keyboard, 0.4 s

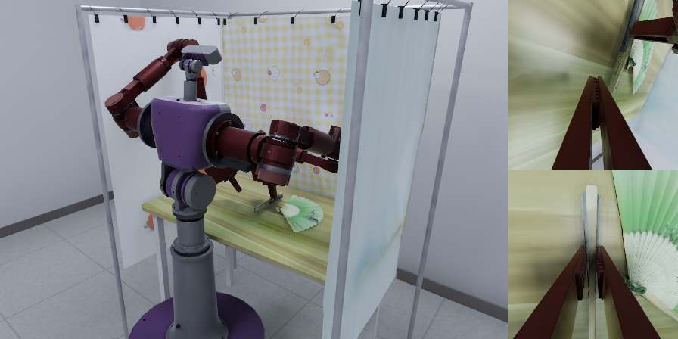R 88 699 1574, 20 97 14, 79 -7 -61, 9. L -70 661 1554, 56 80 -21, 76 -59 -27, 0. Camera 741, 0 34 94, 100 0 0

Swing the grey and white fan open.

R> d3 f10 s4 x5 L> d1
